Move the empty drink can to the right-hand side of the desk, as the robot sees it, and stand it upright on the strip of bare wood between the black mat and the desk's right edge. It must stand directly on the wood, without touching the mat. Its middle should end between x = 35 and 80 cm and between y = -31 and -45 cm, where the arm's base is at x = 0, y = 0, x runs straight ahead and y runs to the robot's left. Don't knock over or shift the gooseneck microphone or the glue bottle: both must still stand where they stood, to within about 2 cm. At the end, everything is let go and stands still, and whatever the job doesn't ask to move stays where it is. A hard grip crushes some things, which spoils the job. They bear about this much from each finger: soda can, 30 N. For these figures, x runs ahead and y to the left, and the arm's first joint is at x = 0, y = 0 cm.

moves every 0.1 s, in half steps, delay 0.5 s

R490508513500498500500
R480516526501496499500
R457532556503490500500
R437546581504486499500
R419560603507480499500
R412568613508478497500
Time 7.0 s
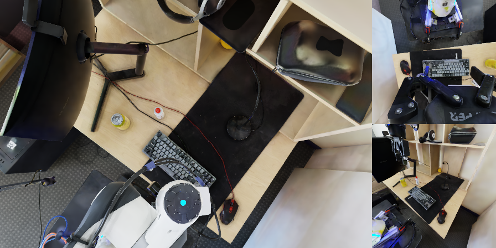C582 R487700216485597483427500568088e416634140

R408570617510474498500
R406570616510472498500
R409570616513470498500
R409570616513468498500
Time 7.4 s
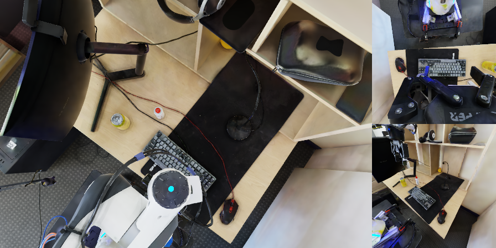C582 R481704223487598483422500563088e416634141

R409572616513466498500
R409572616511464500500
R412574615511462500500
R412576615511462500500
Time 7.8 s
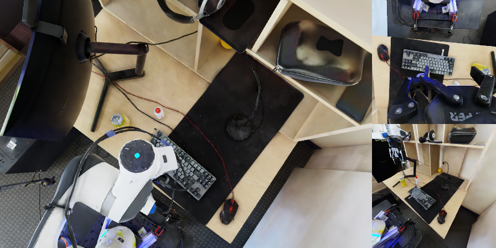C582 R467714241491599486413500550088e418633144

R415580615511462500500
R415582615510462501500
R418586615508464500500
R422588617508468500500
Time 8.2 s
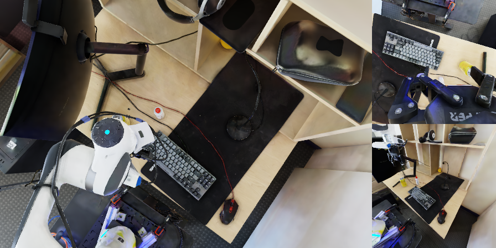C582 R453725258496599491406500533088e421632152

R432594612507472499500
R440598607506474497500
R457596587503484497500
R468590572501492499500
